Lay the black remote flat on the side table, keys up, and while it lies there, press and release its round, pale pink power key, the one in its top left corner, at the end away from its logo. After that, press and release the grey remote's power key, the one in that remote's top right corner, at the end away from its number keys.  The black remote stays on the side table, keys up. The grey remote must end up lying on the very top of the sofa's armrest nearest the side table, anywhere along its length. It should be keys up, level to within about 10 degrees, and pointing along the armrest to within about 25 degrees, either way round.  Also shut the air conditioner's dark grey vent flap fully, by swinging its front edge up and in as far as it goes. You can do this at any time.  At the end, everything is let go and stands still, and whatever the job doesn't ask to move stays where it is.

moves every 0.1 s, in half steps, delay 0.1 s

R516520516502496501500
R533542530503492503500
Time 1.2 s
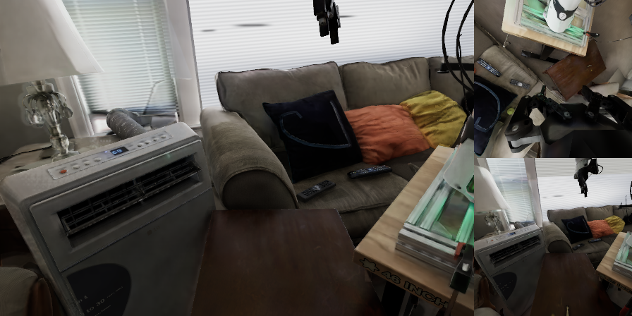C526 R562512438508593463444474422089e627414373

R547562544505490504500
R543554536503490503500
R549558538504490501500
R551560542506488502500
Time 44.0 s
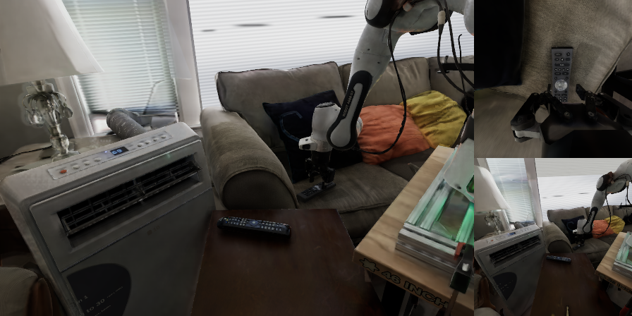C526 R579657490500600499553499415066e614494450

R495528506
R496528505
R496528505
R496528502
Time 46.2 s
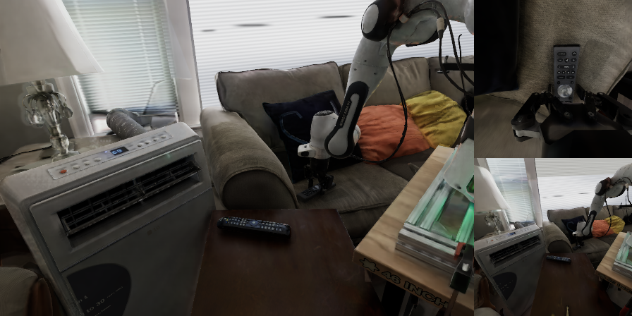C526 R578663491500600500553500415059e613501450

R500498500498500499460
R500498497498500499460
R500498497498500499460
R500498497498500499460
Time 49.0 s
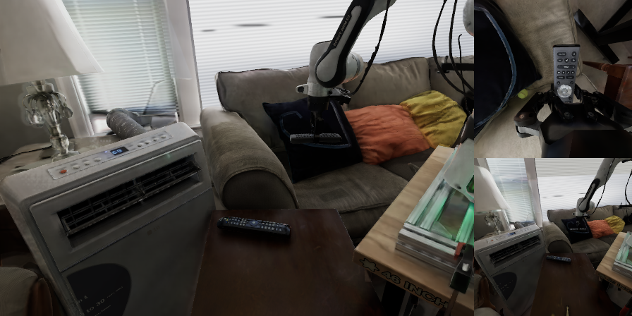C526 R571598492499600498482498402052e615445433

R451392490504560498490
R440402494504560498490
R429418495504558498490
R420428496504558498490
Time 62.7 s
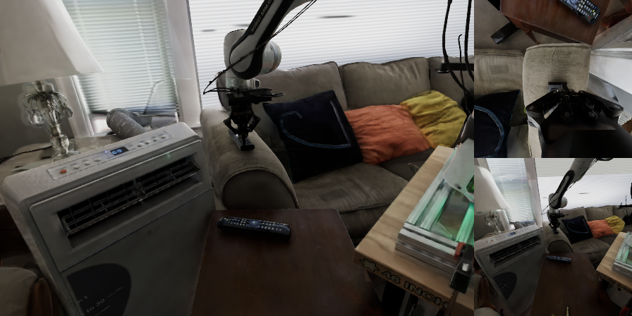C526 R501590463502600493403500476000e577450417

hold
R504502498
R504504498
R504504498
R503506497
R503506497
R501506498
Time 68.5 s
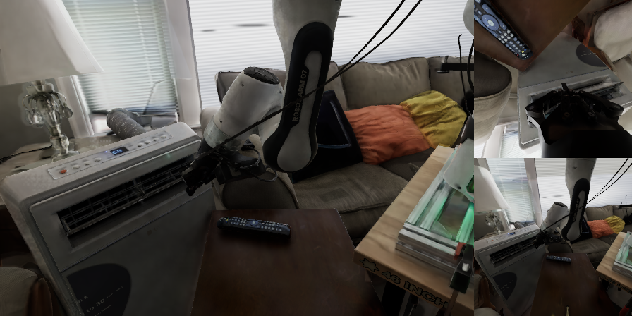C526 R463593393446583516435471430000e554456363

R469512506496506505500
R474510507495506503500
R478508505495508503500
R479508503493508502500
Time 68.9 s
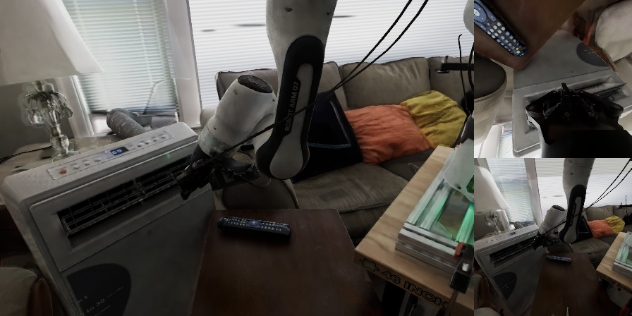C526 R460596393445582517436472429000e552460363

R480508502493508502500
R483506502493508502500
R489502501492508501500
R492500501492508501500
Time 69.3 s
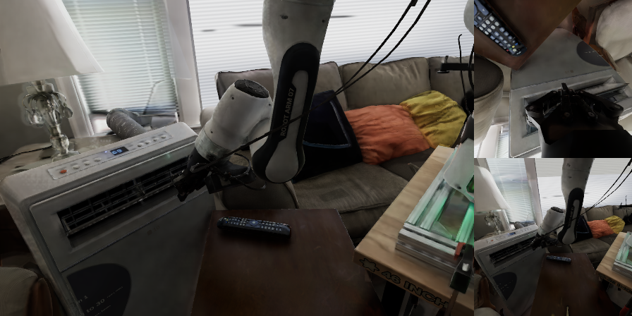C526 R458597394445582517436471429000e551462363

R494498501492508501500
R496496499492508501500
R498496499493508499500
R498494499494506501500
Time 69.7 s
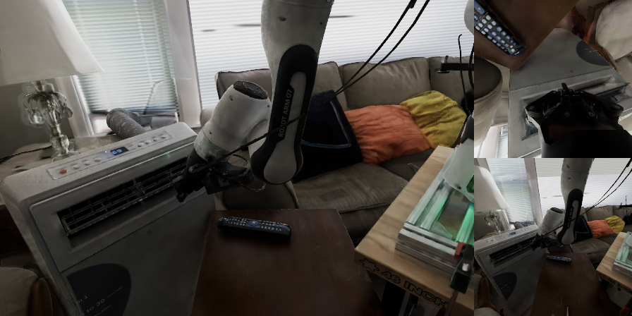C526 R457598394444582516435470430000e551463364

R500494500496504499500
R501494498
R503494500
R504492498
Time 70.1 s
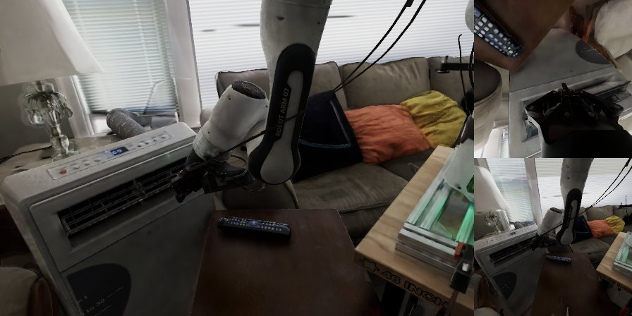C526 R457598394445582516434468432000e551463365

R504494498
R506496499
R508498499
R508500499
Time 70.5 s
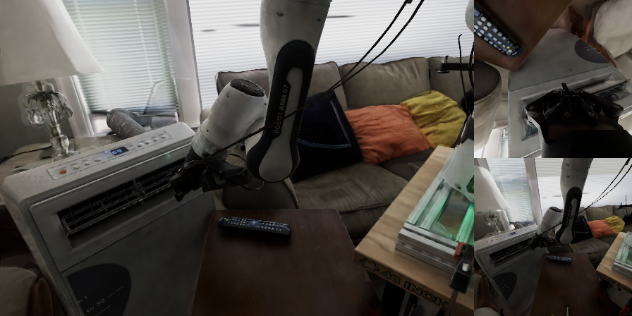C526 R456597394445582516434468432000e551462365

R507500501
R504500498
hold
hold
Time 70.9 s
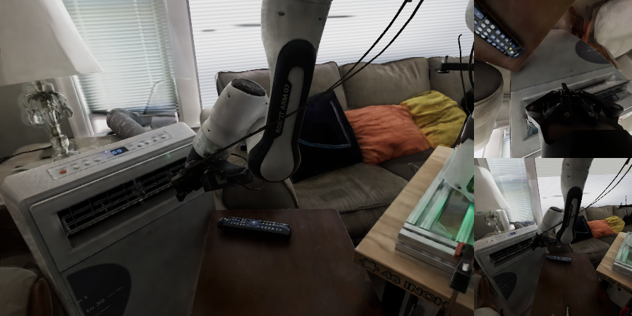C526 R457597394445582516433469432000e551462366

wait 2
R495498503
R491496508
R488496511
R486494514
R483494517
R480496517
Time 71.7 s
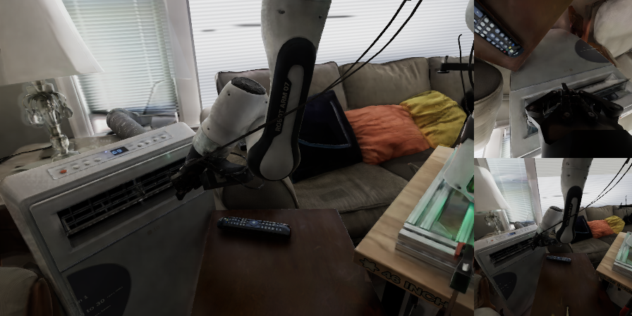C526 R457596395445582516433468432000e551461366

R479496516502500501500
R479496516
R480498515
R480496515
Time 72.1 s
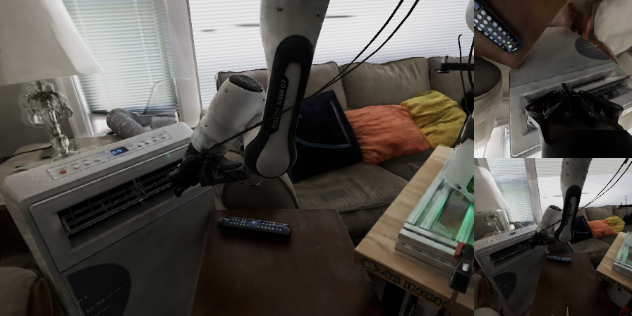C526 R455595396445582516433468433000e551461367

R479494516
R480494515
R479494513
R479494513
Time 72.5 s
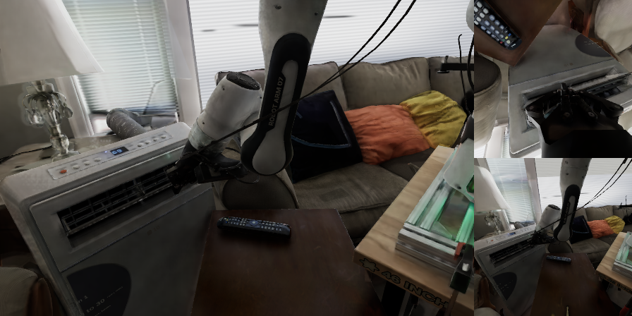C526 R454593398444581517433468433000e552461368

R480494512
R481494513
R480494515
R479492516
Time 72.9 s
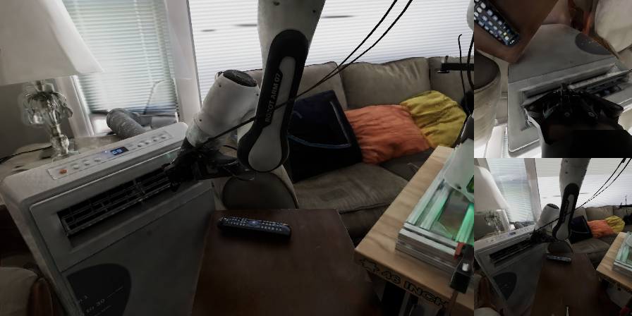C526 R453592399445582517432468434000e552460369

R475488518
R472486521
R471484523
R470482524
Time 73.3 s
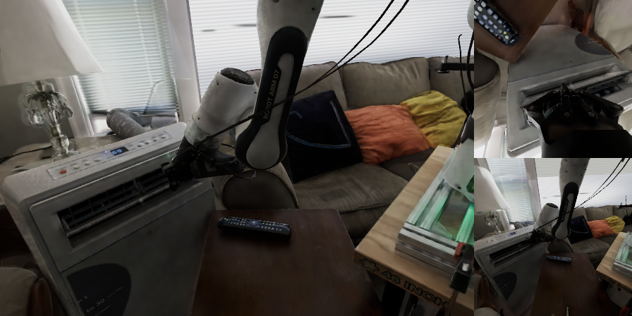C526 R452592399445582516432468434000e552460370

R468482526
R471486523
R472488524
R474488522
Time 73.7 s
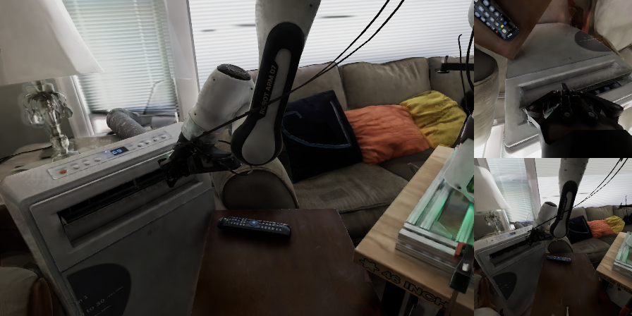C526 R450590401445582516432468434000e552459371

R472488524
R470486527
R467484527
R469484529
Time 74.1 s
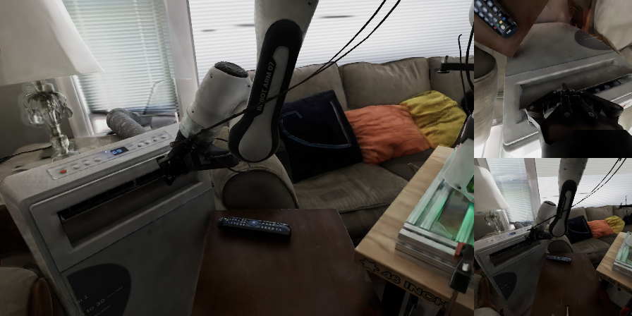C526 R449589402445582516432468433000e553459373

R469486529
R470488527
R470488527
R470488527
